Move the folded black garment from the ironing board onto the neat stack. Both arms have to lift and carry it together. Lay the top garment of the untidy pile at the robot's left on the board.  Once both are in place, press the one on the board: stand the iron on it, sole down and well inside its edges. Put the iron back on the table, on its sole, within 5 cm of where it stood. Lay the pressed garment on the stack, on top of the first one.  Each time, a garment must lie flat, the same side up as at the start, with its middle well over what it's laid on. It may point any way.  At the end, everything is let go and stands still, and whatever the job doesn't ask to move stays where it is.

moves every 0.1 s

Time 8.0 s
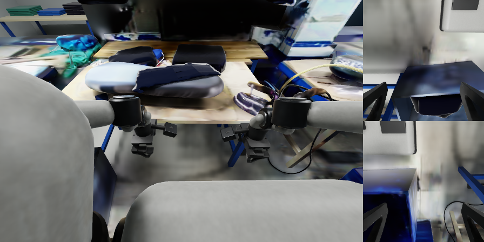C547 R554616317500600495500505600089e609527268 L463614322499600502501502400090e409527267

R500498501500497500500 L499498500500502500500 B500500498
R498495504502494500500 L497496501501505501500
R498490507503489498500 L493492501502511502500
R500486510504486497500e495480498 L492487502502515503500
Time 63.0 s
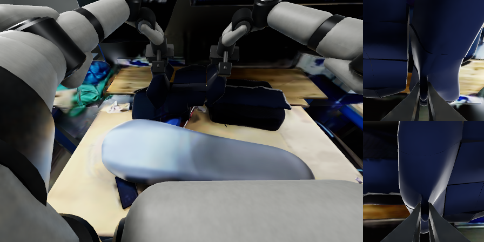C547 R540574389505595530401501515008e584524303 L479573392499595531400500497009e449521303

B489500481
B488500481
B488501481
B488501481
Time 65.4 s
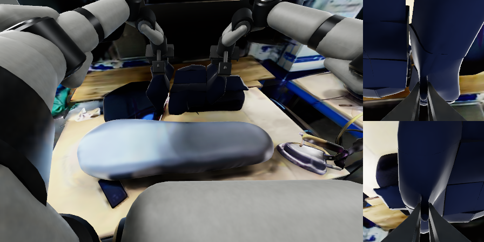C547 R543573386505595529401501516008e587523300 L482572390499595531400500497009e451519301

B488502481
B492502486
B495501492
hold
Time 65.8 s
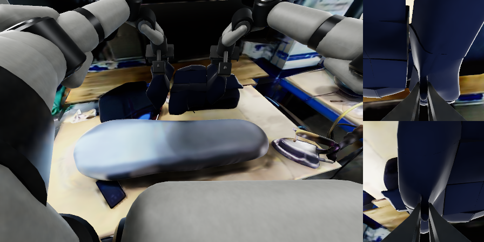C547 R540573389506595529401501516008e583523304 L479572393499595531400500498009e448520305

hold
hold
hold
R495499493 L495500494
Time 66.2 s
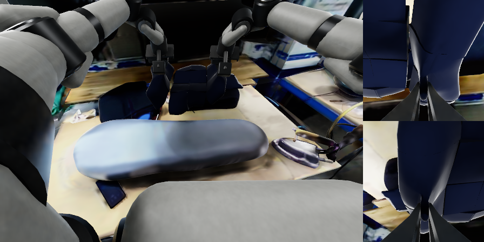C547 R539573389505595529401501516008e584523303 L479572393500595531400500498009e447519304

R491499486 L491500487
R484499471501502500493 L480499474500500500493
R481498461501503499493 L470497465501500500493
R478498453500502499493 L464496458501501500493
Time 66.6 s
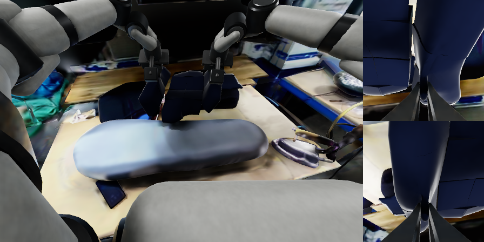C547 R531573378504595530401499516008e589521299 L475573383500595530400500501009e437517297

R478497453501503499493e512477481 L462496456
R477499451501503498493e507475482 L463496455501500499493
R475496452502503499493 L465497455
R472494453502502500493 L464497455502500500493
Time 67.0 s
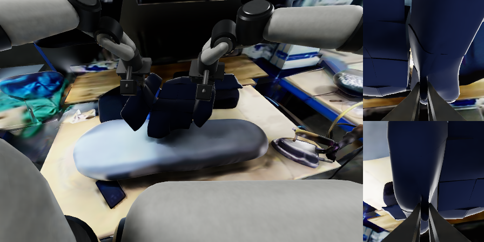C547 R518573356506595531402500520008e592513293 L461573362502595531400501504009e421510276

R474497451501502500493 L463498455
R475499450500503499493 L464497455501500500493
R474498451500503499493e488479496 L464498455501500500493
R472499451501502499493e481476498 L465498454501501500493
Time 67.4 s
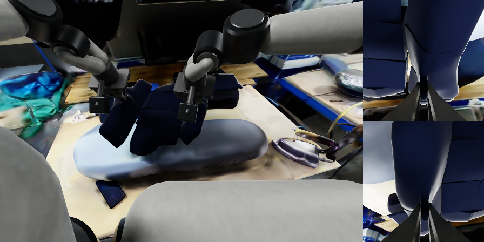C547 R509573336508595531403500525008e589507291 L449572343503594533400501506009e416505255

R468497450502500499493 L465499453
R467498450501500500493 L466499454501500501493
R471502451500501499493e467478504 L468501455501501501493
R479514462e467480503 L476512466
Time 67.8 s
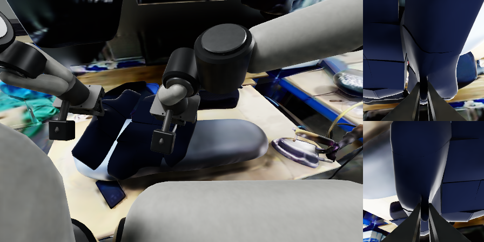C547 R497574316509594532404501527008e579501293 L437574325503594534400500509009e417501236

R483521475 L482522476
R492535487 L492535489
R496543495 L496544495
R501544498e483512512 L497545499
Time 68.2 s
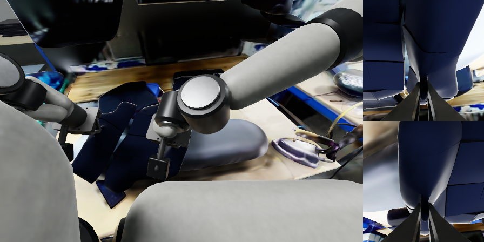C547 R495588311510594533403501526008e571501296 L433588321502594534400499508009e417502233

R503540497e485511510 L496542500
R508530497 L490532502
R511523497 L486525501
R511516497 L487518502
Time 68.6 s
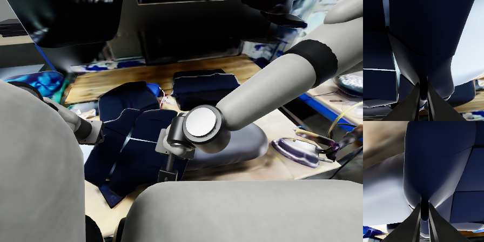C547 R498599310510594533403501525008e568504298 L429599321503594534400500509009e416504238

R510513497 L489515502
R506509499 L493510502
R505507499 L496507501
R502503499 L499504500
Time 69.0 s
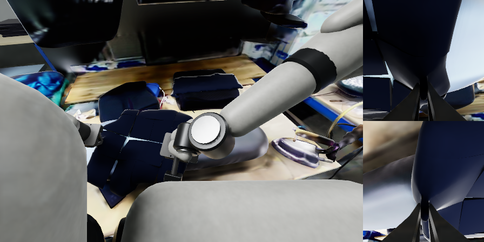C547 R501603310509594533403501525008e569506298 L426603322503594534400500509009e415505240

R502502499 L499502500
hold
hold
hold
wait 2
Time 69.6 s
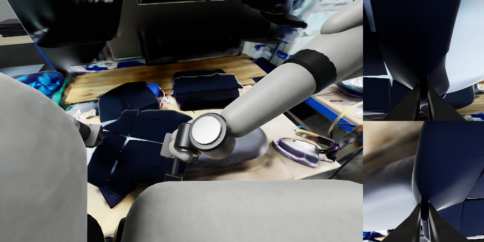C547 R501603310509594533403501525008e569506298 L426603322503594534400500509009e415505240

hold
R500500500500501500540 L500500500500500500540
R500500500500501500540 L500500500500500500540
R500499499500500500533 L500500499500500500533
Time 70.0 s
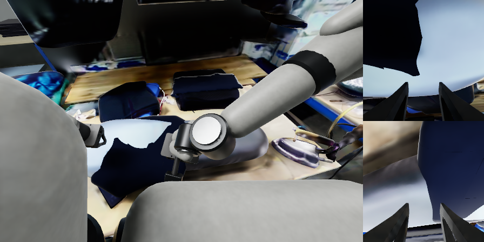C547 R501604310509594533403500526042e569506299 L426603322503594534400500508042e415505240

R499499499500500500513 L501500499500501500513
hold
hold
hold
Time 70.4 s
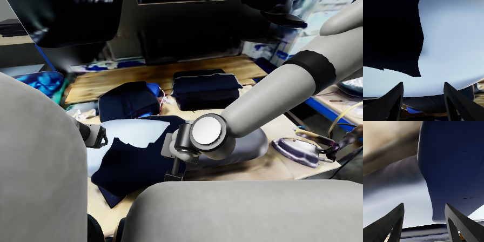C547 R501604310509594533403500526049e569506298 L426604322503594534400500509049e415505240

hold
R500494500 L498495500
R500490500 L496490501
R500483500500500500507 L485481504
R501479501500500499507 L475473508
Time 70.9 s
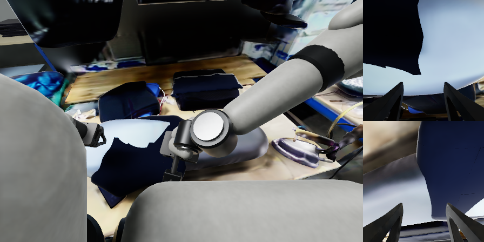C547 R500600310509594533404500526053e571505297 L423600322505594533400502510049e415505240

R501479501501500499512 L465473510
R502482501500500499509 L465477509
R502487500500500499507 L473483507500499500496
R502490501e500486491 L483487506
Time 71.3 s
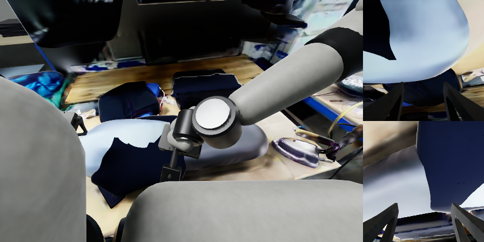C547 R500595310509594533404499527063e573502295 L411593325503594534400501508048e415504239

R502495499e498488493 L494494503
R499496501 L499496503
R499498500 L500497502
R499498500 L500497502
R498498501 L500497501
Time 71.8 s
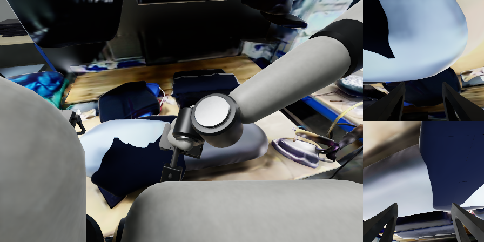C547 R501594310510594533404501527064e572499293 L410592325504594533400501509045e415504240

R499498501 L499498501
L499498501
L499498501
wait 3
R502499505500502501500e504500499
